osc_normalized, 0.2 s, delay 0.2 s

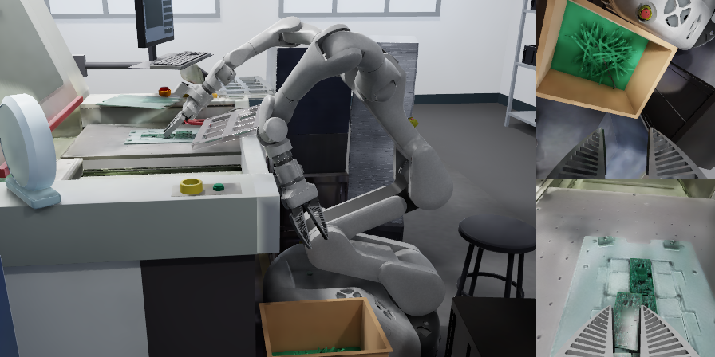R 698 -364 25, 69 -5 -72, 1 -100 7, 29. L 224 411 -96, -37 27 -89, -88 -41 23, 50. Camera 501 1786 599, -9 -93 -34, -100 10 0

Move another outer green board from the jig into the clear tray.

[-0.025, 0.005, 0.147, -0.004, 0.005, 0.001, 0.70, 0.000, 0.000, 0.000, 0.000, 0.000, 0.000, 0.17]
